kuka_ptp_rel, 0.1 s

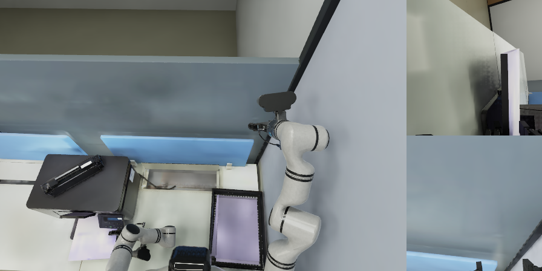R joints 123 57 -85 0 -144 -99 169, 520 -229 601, 61 8 -79, 15 -99 2, 62. L joints -46 -118 -2 -54 -40 107 -74, 199 423 41, 2 93 -38, 13 37 92, 30. Camera 75 -43 1294, 49 2 -87, 3 -100 -1

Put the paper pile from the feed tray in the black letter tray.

L: PTP_REL {A1 0.01, A2 -0.01, A3 -0.02, A4 0.13, A5 0.02, A6 0.17, A7 0.06}
L: GRIP(0.0)
